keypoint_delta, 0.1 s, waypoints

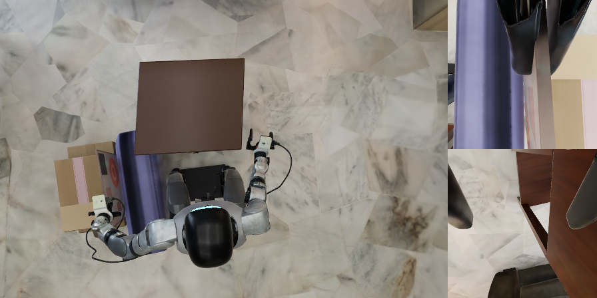R 237 1352 165, 9 44 89, -99 -5 13, 78. L -396 1362 -133, -12 90 42, -98 -4 -20, 7. Camera 2010, 6 100 7, 100 -6 0

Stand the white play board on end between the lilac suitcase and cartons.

R500500500 L498501502506499502493499498
